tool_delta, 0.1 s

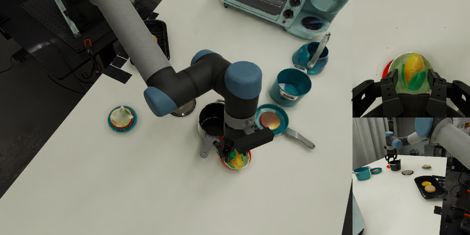R 170 674 219, 11 95 -28, -93 0 -38, 50. Camera 730, -1 89 45, 100 1 0

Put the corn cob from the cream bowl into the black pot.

R501499506500500500499
